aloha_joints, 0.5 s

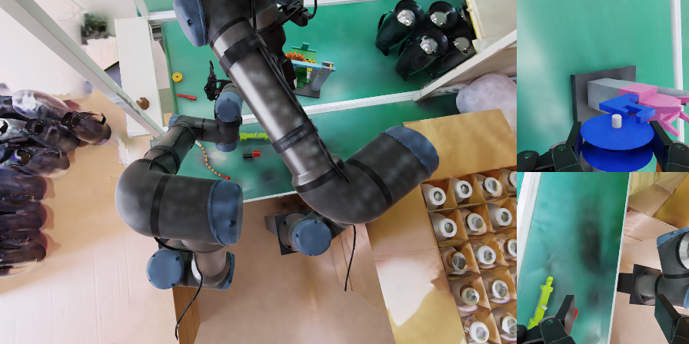R joints -65 -106 -62 -137 82 101, 459 -205 378, -48 -37 -80, -82 -15 55, 71. L joints -107 -117 -113 6 90 -90, 632 -102 119, 67 -21 -71, 67 -22 71, 60. Camera 140 -14 994, 13 -11 -99, -18 -98 8
[-1.864, -2.051, -1.977, 0.100, 1.564, -1.578, 0.68, -1.131, -1.856, -1.091, -2.396, 1.438, 1.769, 0.81]

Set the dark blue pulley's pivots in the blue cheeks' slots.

[-1.863, -2.082, -1.921, 0.075, 1.564, -1.578, 0.22, -1.131, -1.856, -1.091, -2.396, 1.438, 1.769, 0.81]
